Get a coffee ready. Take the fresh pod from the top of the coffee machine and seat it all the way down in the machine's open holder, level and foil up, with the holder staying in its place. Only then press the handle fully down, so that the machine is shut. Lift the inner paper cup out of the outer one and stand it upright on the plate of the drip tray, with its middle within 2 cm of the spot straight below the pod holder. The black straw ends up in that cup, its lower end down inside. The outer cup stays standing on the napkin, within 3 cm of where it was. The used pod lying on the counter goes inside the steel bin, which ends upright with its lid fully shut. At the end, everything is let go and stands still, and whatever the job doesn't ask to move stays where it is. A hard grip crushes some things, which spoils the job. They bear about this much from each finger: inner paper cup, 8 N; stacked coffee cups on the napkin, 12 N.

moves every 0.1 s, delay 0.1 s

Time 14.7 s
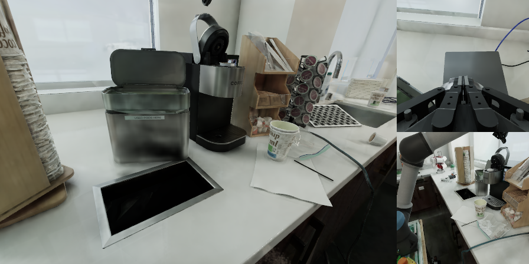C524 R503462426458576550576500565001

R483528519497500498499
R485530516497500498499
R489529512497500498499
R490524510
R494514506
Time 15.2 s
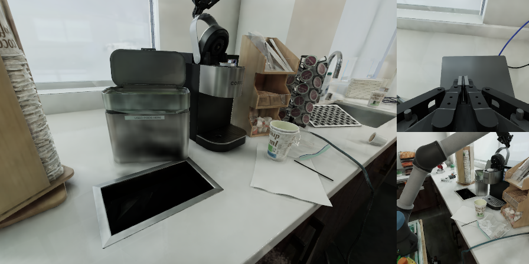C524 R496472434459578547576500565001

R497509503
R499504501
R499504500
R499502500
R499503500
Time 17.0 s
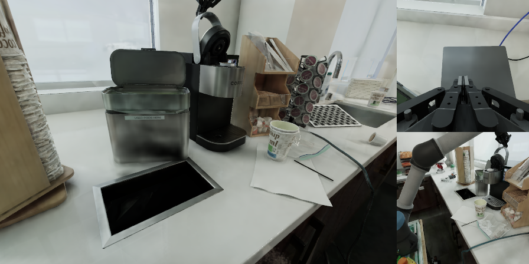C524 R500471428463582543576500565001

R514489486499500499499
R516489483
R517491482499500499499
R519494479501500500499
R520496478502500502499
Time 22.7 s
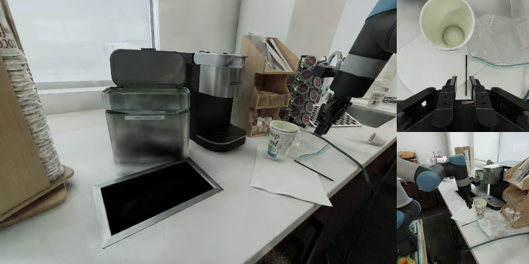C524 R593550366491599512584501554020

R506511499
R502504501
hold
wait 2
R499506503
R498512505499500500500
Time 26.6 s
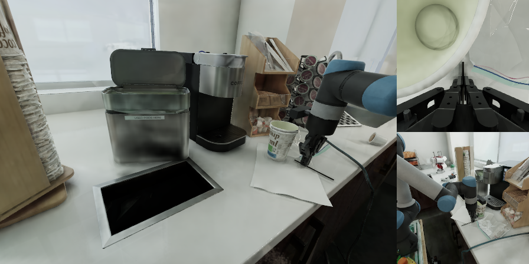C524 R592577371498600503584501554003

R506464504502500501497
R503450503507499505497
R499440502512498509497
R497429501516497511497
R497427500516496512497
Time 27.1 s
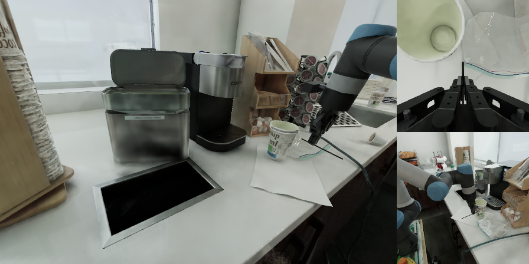C524 R593556372490599513583501556003

R492430499518496513497
R487435498519496515497
R482451497523495517497
R481463497525494519497
R484480497521495515497
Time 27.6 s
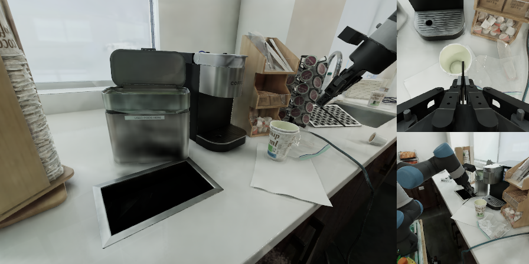C524 R587527372466585541579501562003

R488486498515497511497
R494496498506499504497
R498499499
hold
hold
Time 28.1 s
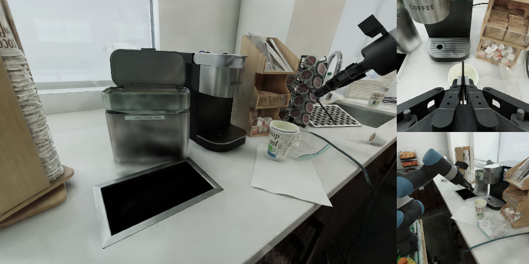C524 R583522371455572553576500565003

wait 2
R497501505503500503497
R493500509506500505497
R485499518511500510497
R479498524515500513497
R475500529518500516497
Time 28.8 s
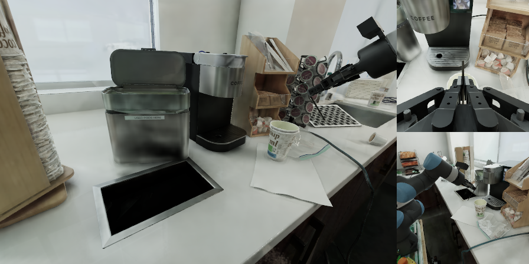C524 R580521375450563560576500565003

R475501528519500517497
R481515521513500512497
R487527513508500508497
R494539505502500502497
R498543501
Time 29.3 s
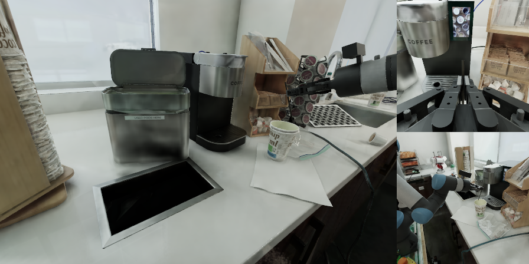C524 R571526385440538571576500565003

R499543499
R499539499
R499531499
R500525499
R500520499
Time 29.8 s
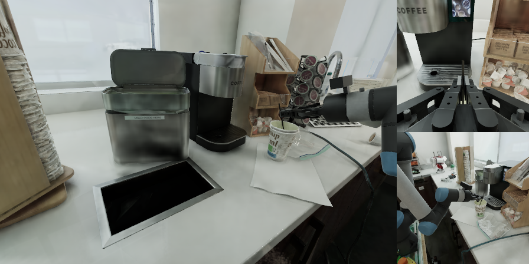C524 R571542386440537571576500565003

R500518499
R500511499
R500506499
R500502499
hold
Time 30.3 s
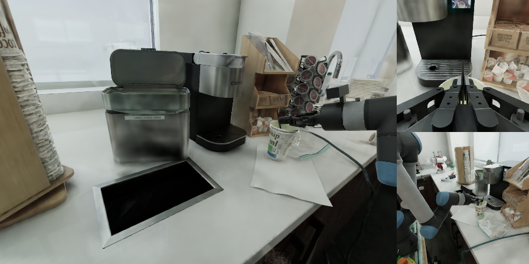C524 R571547385440537571576500565003

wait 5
R500500500500500500540
R500500500500500500540
R500500500500500500540
R500500500500500500537
R500500500500500500525
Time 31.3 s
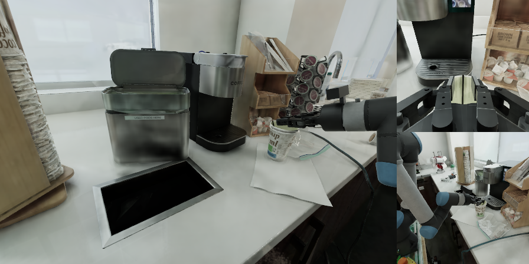C524 R571548385440538571576500565032

R500500500500500500514
hold
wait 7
R500502500
R500504500
R500504500
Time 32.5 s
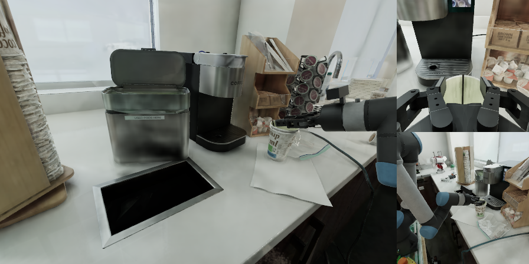C524 R571548385440538571576500565052

R500502500
hold
hold
R500500500500499500514
R500500500500499500514
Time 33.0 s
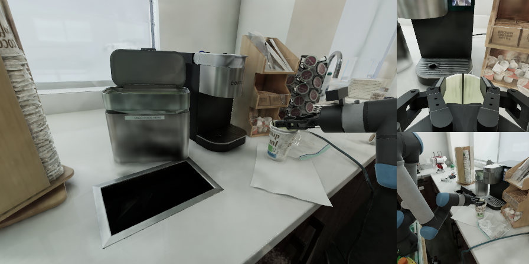C524 R571549385440538571576500565052

R500500500500500500514
hold
hold
hold
hold
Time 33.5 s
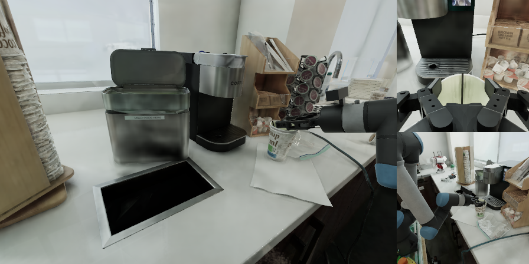C524 R571549385440538571576500565067

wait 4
R500496500
R500491500
R500485500
R500481501
R500472501
R500464501
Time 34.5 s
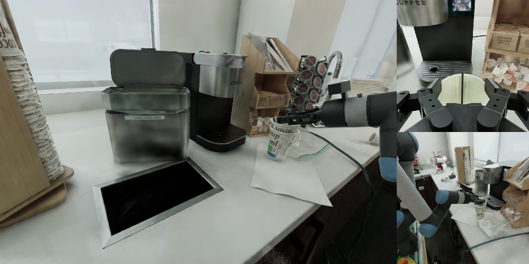C524 R571544385440538570576501565067

R500458501
R500458501
R500459501
R500460500
R500468500
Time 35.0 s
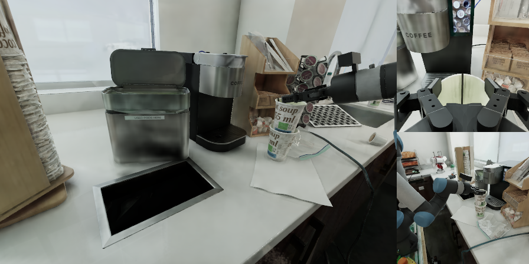C524 R571527385440538570576501565067

R500476500
R500487501
R500493501
R500497500
R500497500
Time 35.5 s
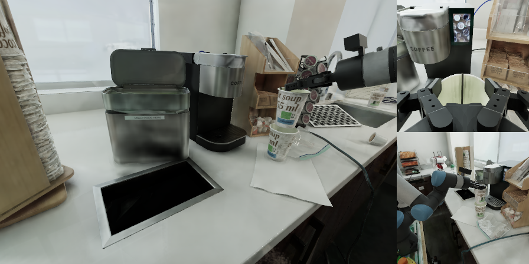C524 R571520385440538570576500565067

R500497500
R500498500
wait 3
R491499499
R483499497
R467500493
R457500490
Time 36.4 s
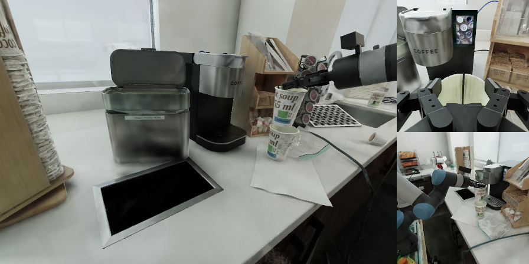C524 R567519385440538571576500565067

R449502488
R449503489
R456517492502499502500
R464528496503499503500
R478541501505500504500
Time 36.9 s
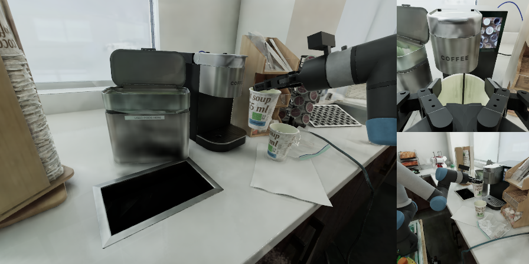C524 R546522380439536571576500565067

R487545505505500504500
R487540514504500504500
R481531521502500503500
R475517528
R474510530
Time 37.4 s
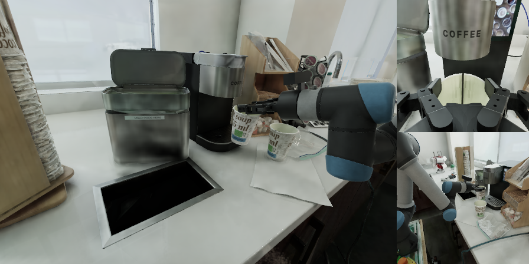C524 R538537386437527573576500565067

R476504528
R479504524
R482505520
R484506518
R488507513
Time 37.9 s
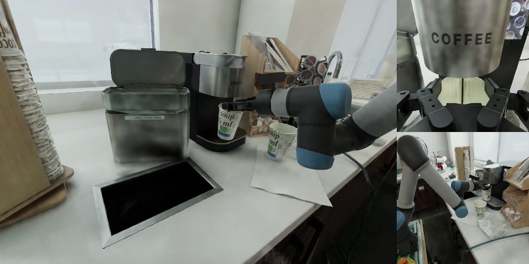C524 R528539397437527573576500565067

R492507510
R496505504
R498504502
R499503500
R499503500
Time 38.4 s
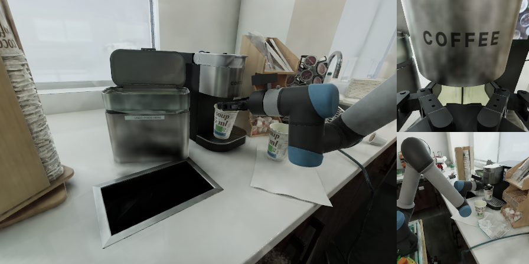C524 R525540400437527573576500565067

R499503500
R499503500
R500502500
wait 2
R500501500500500500494
R500501500500500500494
R500500500500500500495
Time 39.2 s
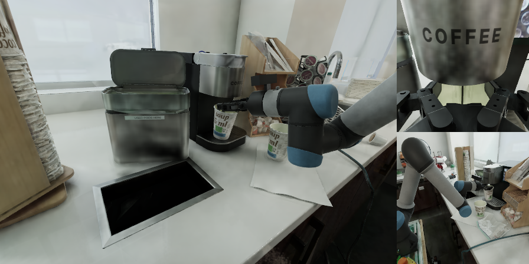C524 R525541400437527573576500565064

hold
hold
hold
R500500500
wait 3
R504498496
R507495491
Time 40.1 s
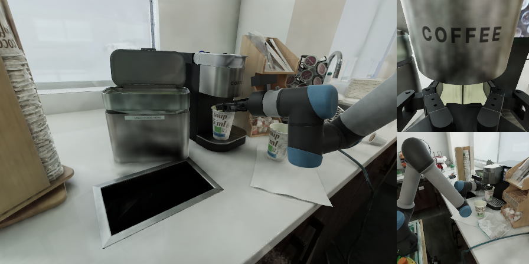C524 R525541400437527573576500565061

R513491484
R516488481
R525484474
R530481469
R540480471499496496500
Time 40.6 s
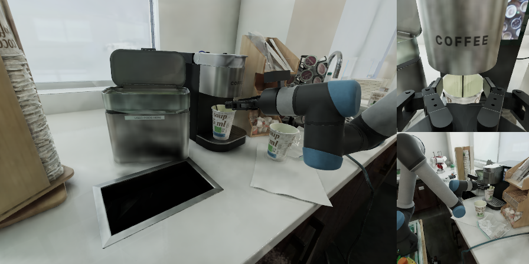C524 R533536392437527573576500565061

R546482478497491492500
R561486491494483485500
R565490500493479482500
R550493503495484486500
R543495504495486488500
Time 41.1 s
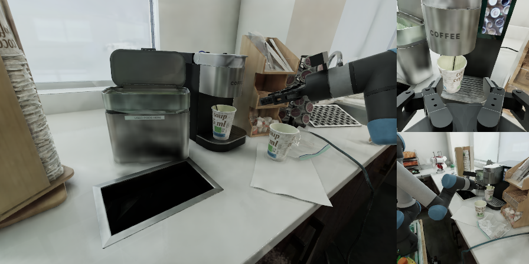C524 R556530386431545557561494579061

R532496502496489491500
R544493506495485487500
R534494503497488490500
R547494506496485486500
R535495503497488490500
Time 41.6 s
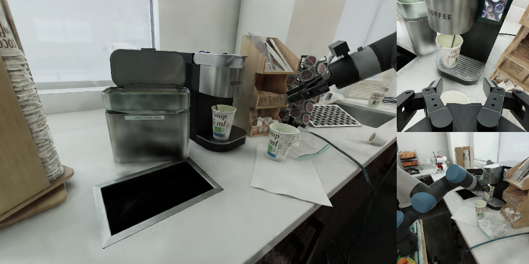C524 R574529388430561538542491590061

R552493506494482485500
R561496507492479482500
R580497511491473477500
R580502512492473478500
R579504514494474479500
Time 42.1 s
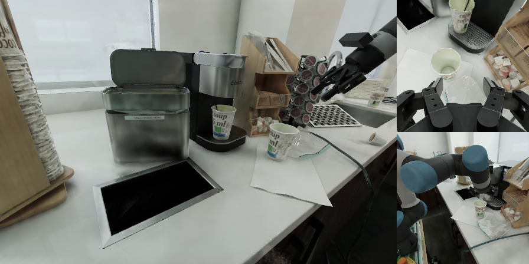C524 R601527391442581509509495600061

R578508516499475482500
R578511517504476486500
R577515519506477489500
R576517520506477489500
R574520521506477489500
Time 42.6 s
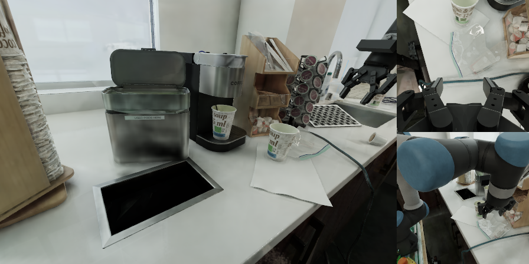C524 R636532399465593493469496595061

R574522521507477489500
R574523522507477489500
R574523523506477489500
R574523523506477489500
R574523522506477489500
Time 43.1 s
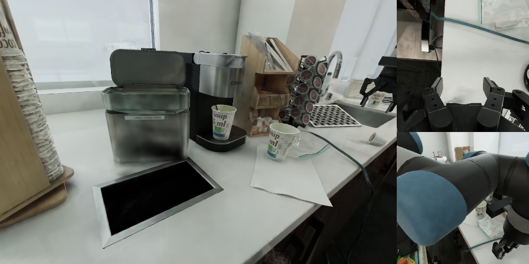C524 R669541409485599494436495577061

R566521520506479491500
R558519518505482492500
R540513513503488494500
R529509508502492495500
R513504504501496498500
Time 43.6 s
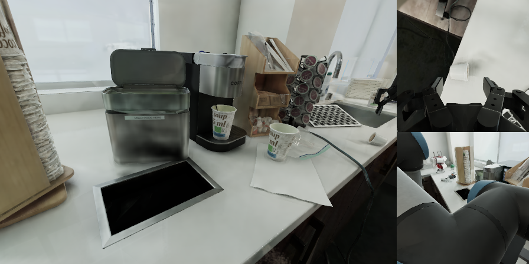C524 R695549417499600499417500556061

R507503502
hold
hold
hold
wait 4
R500506500500500500511
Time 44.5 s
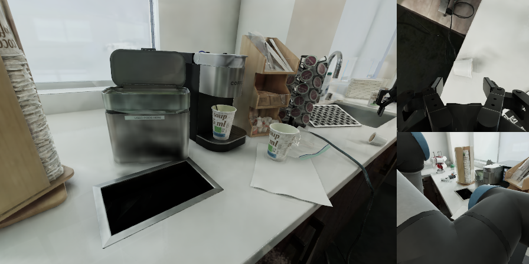C524 R697550417500600500416500554061

R500512501500500500511
R500525501500500500510
R500534501
R500537501
R500533501
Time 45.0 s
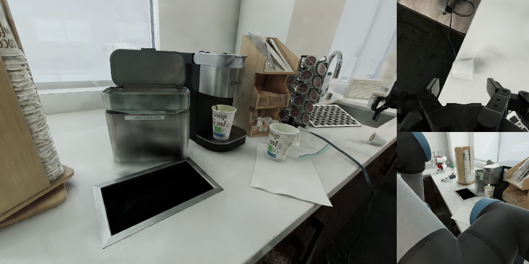C524 R698559418500600500416500554072

R499528500
R498527498
R498522498
R498519498
R498511499
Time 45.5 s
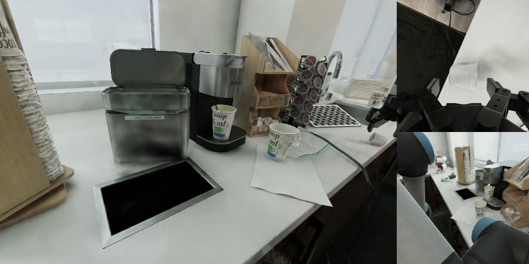C524 R698570419500600500416500554072

R498506498
R498503499
R498502499
R499502499
hold
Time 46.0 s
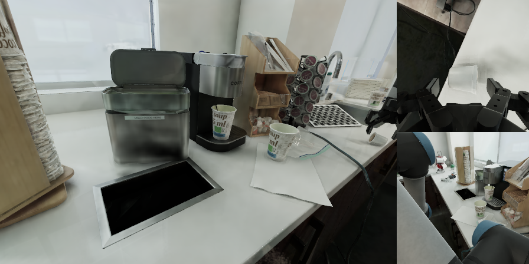C524 R698573418500600500416500554072

hold
R499500499500501500460
R499500499500501500460
R499500500500500500460
R500499500500500500460
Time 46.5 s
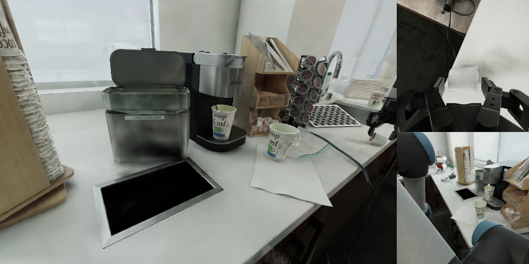C524 R697573418500600500416500554049

R500499500500500500460
R500499500500500500463
R500499500500500500463
R500499500500500500463
hold
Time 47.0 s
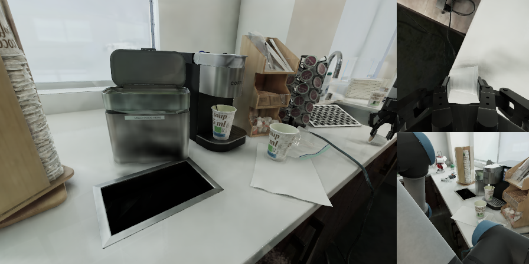C524 R697573418500600500416500554037

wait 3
R500491500
R500483500
R496468499
R491460497
R476454492500498500490
R465456487500496500490
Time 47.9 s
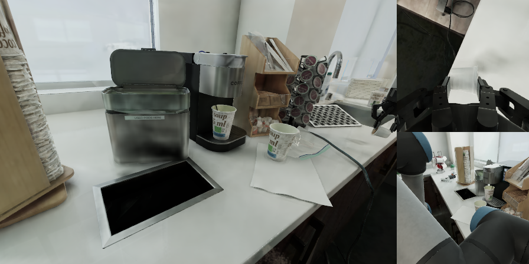C524 R695562417500600500416500554037

R447459480500493500490
R436463475500493500490
R427465472500492500490
R427465472500492500490
R427466471500492500490
